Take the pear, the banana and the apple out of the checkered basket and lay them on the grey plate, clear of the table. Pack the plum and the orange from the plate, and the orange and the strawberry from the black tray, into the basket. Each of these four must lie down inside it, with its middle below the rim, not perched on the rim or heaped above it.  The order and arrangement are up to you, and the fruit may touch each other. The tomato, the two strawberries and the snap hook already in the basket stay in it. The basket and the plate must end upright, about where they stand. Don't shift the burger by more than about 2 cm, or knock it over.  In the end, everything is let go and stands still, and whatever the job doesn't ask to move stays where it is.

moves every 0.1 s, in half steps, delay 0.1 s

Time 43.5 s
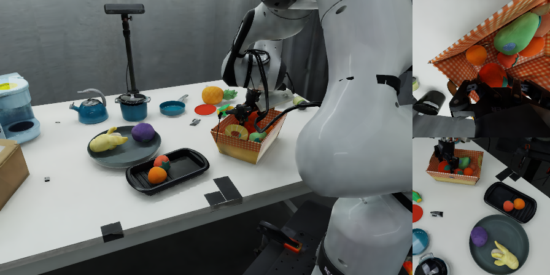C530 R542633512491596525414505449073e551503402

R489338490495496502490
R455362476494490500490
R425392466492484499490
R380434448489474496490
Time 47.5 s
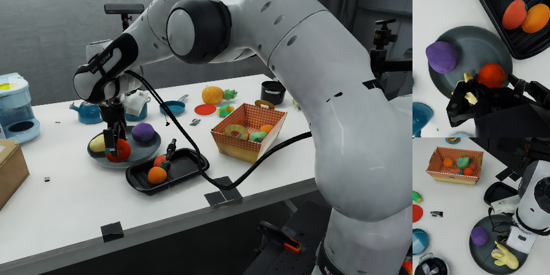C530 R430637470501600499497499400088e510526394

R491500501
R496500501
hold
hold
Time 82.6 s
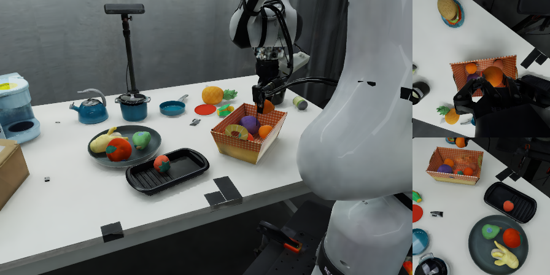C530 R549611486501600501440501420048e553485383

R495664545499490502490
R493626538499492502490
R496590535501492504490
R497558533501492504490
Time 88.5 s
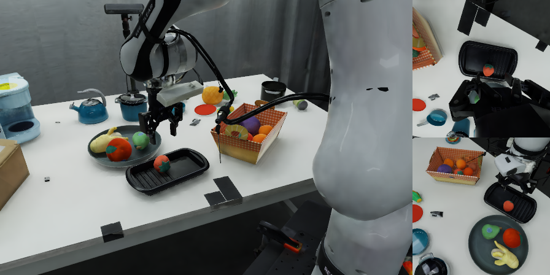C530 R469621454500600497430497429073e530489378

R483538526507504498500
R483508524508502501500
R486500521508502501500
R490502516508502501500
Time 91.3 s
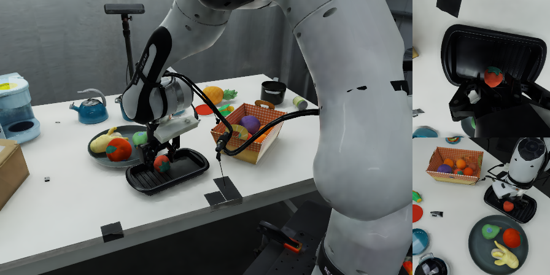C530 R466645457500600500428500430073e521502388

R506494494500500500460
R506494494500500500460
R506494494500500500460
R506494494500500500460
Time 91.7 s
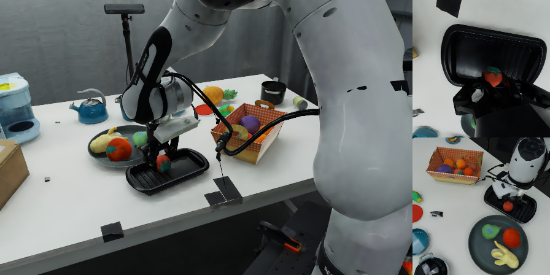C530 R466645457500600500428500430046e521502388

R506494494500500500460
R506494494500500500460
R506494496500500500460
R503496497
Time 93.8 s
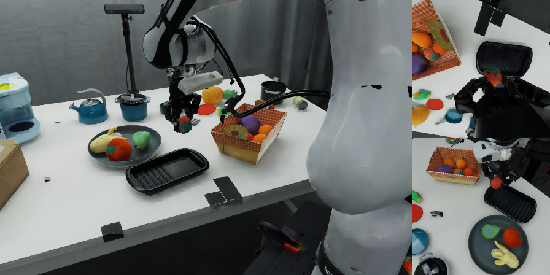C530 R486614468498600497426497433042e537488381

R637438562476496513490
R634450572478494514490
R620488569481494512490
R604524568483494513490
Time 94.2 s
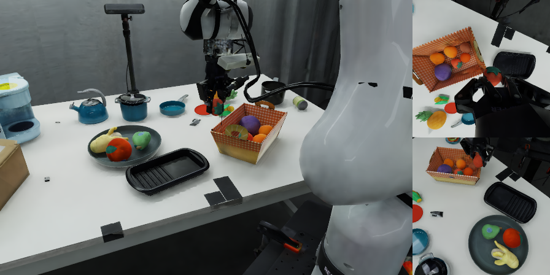C530 R511604478495599489425489435042e546486383

R563588558483494511490
R527636552485494512490
R497660539489492509490
R480664533493492508490
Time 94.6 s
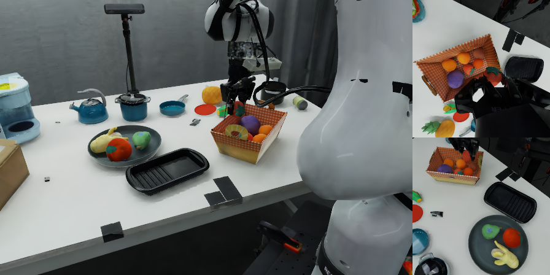C530 R526613483492598483425483436042e549491390

R475630529497494508490
R476592528497494508490
R476558526499494508490
R476538526501496509490
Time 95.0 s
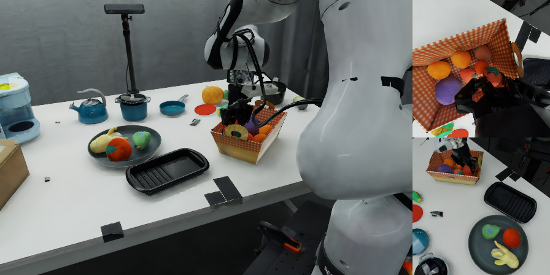C530 R526632484493598480425482436042e548501399

R478526520501496509490
R480520514501496509490
R482518511501494509490
R483516507501494509490
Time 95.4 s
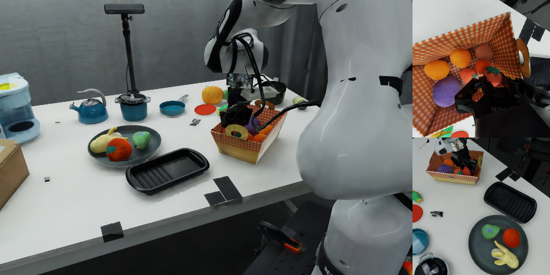C530 R525634485492598480425481436042e547502400

R485516507499496508516
R485516506500496506516
R485516506500496506516
R485516506500496506510
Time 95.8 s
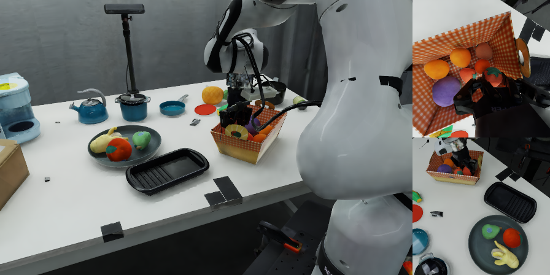C530 R525634485492598480426481436053e547502400

R485516506500496506500
R485516506500496506500
R487514506500496506500
R489510507
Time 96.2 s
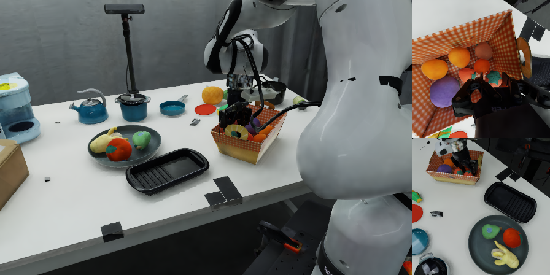C530 R524635485491598480426480435058e547503401

R493506508
R495502507
R498502506
hold
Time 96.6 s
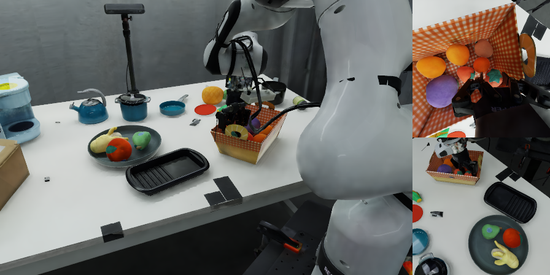C530 R523636485489597480427479434058e547504401

hold
R503496499
R503496499
R503496497
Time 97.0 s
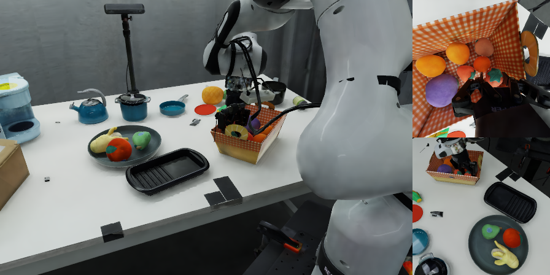C530 R523637486489598481427479434058e547505402

R503496497
R503496497
R503496497
R503496497
R503496497
R501496496
R501496496
R501496496
R501496496
R501498496
R499498497
hold
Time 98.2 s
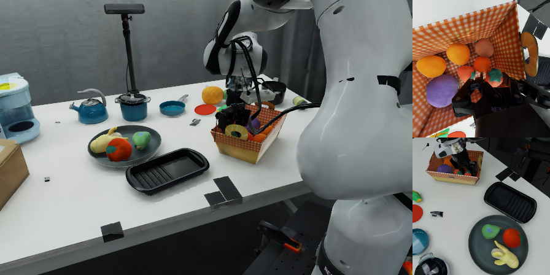C530 R523636486490597480427479435058e547504402

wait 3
R503478497
R506458494
R511418504
R517384512
R520354528503500499531
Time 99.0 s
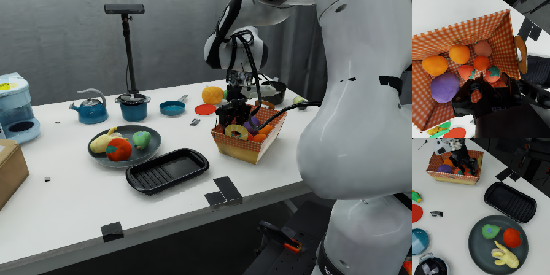C530 R524630486489597480428478435058e547502400

R520336539503500499530
R517382531501500498528
R514436522501500496518
R513486511499500496509
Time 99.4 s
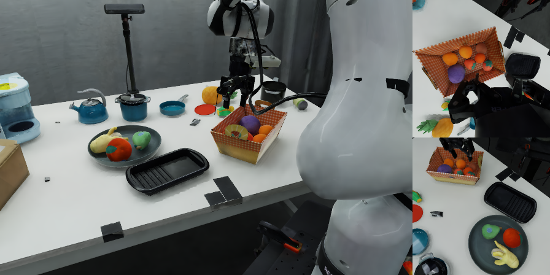C530 R525608490488597480428478434084e549495395

R510514508
R510520508
R509518510
R507514511
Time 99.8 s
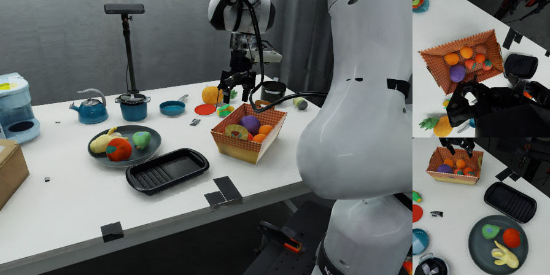C530 R526606490489597480428478434089e550495394

R502508511
R499502510
R497500508
R496498505
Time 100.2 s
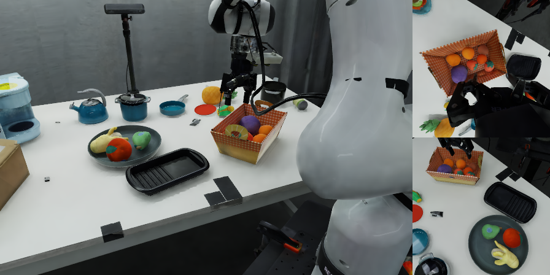C530 R527608491490597479428479434089e550496395

R497498501
hold
hold
hold
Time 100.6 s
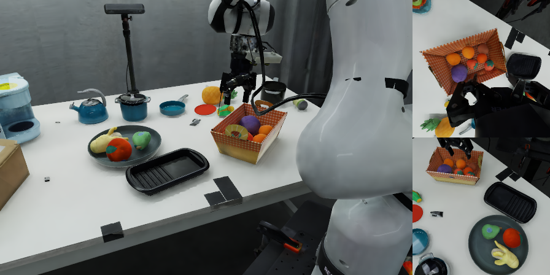C530 R526608492490597480428479434089e550496396

hold
hold
hold
hold
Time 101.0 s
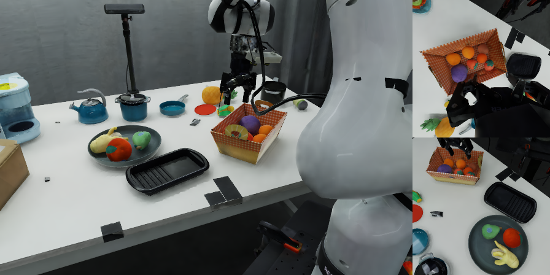C530 R526608492490597480428479434089e550496396

hold
hold
hold
hold
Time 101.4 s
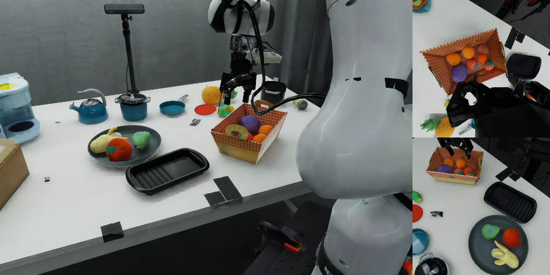C530 R526608492490597480428479434089e550496396

hold
hold
hold
hold
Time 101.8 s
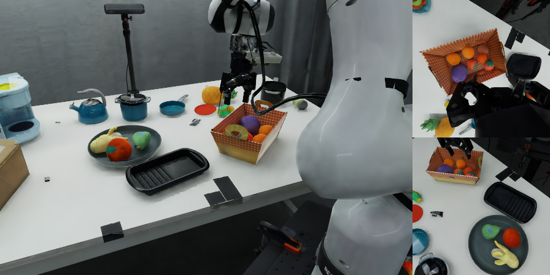C530 R526608492490597480428479434089e550496396

done
